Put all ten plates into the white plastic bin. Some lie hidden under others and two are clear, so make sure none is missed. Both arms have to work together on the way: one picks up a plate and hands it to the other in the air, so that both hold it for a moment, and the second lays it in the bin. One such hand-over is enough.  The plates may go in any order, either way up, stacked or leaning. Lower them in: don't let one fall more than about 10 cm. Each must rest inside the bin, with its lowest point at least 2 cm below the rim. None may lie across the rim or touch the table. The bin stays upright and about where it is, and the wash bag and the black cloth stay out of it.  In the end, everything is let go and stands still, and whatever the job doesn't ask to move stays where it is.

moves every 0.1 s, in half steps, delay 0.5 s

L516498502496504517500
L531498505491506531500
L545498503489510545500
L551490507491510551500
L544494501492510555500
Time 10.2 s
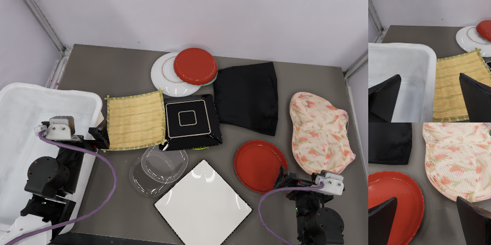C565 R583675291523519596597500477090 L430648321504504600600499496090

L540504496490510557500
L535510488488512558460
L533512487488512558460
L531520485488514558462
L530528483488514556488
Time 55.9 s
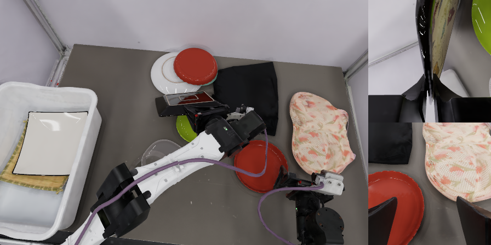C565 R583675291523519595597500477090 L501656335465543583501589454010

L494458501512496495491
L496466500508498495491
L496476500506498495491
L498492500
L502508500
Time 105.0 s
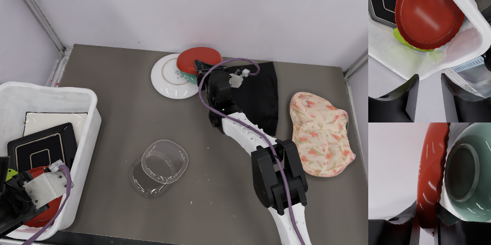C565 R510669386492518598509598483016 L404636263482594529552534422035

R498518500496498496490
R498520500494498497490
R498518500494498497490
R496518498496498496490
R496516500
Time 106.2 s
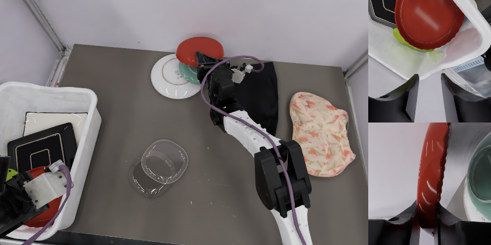C565 R510660386492511599504599490016 L404636263482594529552534422035

R500506500
R500506502
R498506500
R498506500
R498506500
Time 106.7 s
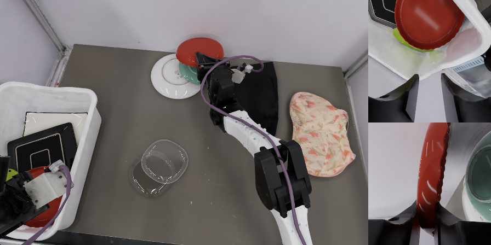C565 R510660386492511599505599489016 L404636263482594529552534422035

R500506502
R500504502
R500506502
R500506500
R500508500
R500506500
R500504500
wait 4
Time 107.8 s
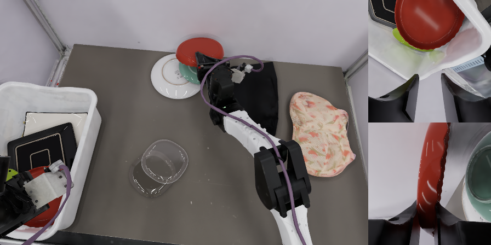C565 R510661386492511599505599489016 L404636263482594529552534422035

L506504523509510507500
L513508547519522512500
L521510566530530517500
L522506580540530518500
L525498586548530519500
L529494589550530517500
L536488591552528517500
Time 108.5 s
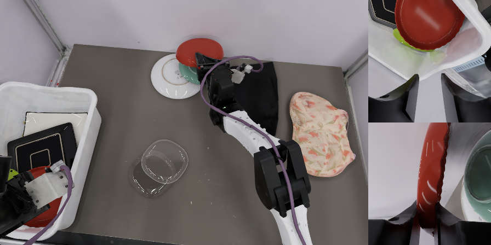C565 R510661386492511599505599489016 L406638265481594530547535419035

L540484590554528515500
L547480590556528512540
L551476587557528510540
L557468583559526506529
L563462580561526504500
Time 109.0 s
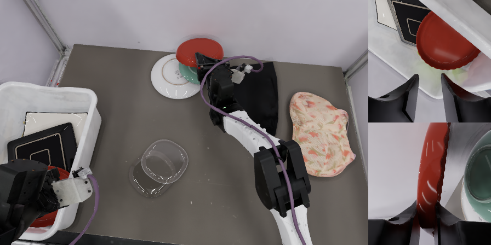C565 R510661386492511599505599489016 L411642275481585550527553420035

L568458573562526502500
L571454569564524497500
R484486482502486504490 L577452560564524495500
R468472463507470507490 L578450554565524491500
R452462441511460511490 L575448545563522489500
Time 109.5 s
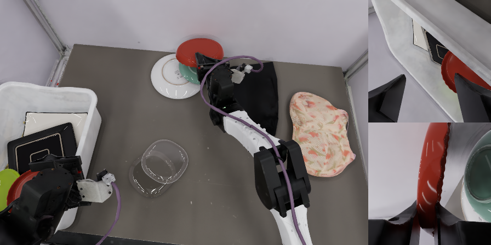C565 R510661386492511599505599489016 L421644287488568572506573432075

R444438427514456515490 L568446535559520486500
R451400437520462518490 L553440529553514484500
R447368435526462521490 L546440521547512483500
R446368429526460521490 L542446516543512484500
R446388427522464520490 L537452510537510484500
